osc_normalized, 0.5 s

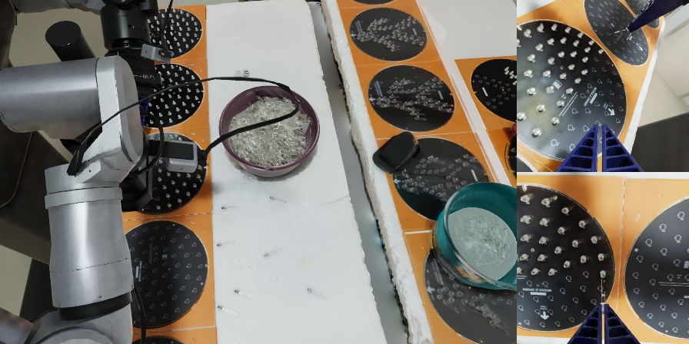R 203 -67 74, 5 5 -100, 6 -100 -4, 4. L 169 91 60, 9 -89 -44, -67 -38 64, 6. Camera 381 -323 643, 3 45 -89, 100 -7 0

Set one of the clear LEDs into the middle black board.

[-0.260, 0.225, -0.005, -0.030, 0.296, -0.034, 1.00, 0.000, 0.000, 0.000, 0.000, 0.000, 0.000, 0.88]
